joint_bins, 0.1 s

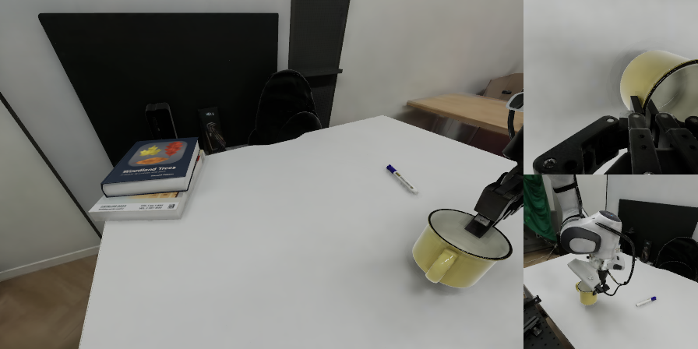R joints 14 4 -8 -160 42 161 -33, 360 42 106, 0 21 -98, 1 98 21, 8. Camera 298 447 377, 75 -33 -58, -42 -91 -2

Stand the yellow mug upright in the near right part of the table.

128 128 128 128 128 128 128 1
